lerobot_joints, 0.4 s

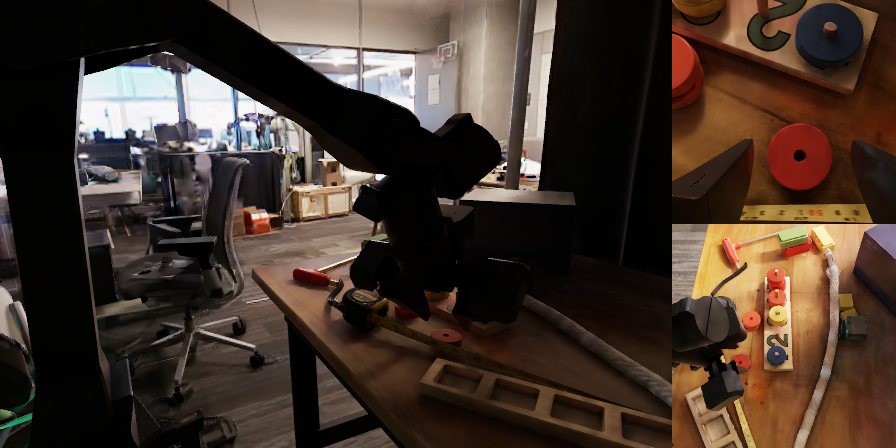R joints -5 91 63 -32 -11 -20, 388 -2 33, 50 15 -85, 30 -95 1, 47. Camera 26 -325 249, 54 82 -21, 83 -55 -2
{"j1.pos": -5.3, "j2.pos": 91.3, "j3.pos": 63.4, "j4.pos": -32.4, "j5.pos": -11.3, "j6.pos": -19.9, "grip.pos": 55}

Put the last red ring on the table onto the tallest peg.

{"j1.pos": -5.2, "j2.pos": 92.1, "j3.pos": 60.2, "j4.pos": -28.6, "j5.pos": -11.4, "j6.pos": -19.7, "grip.pos": 56}
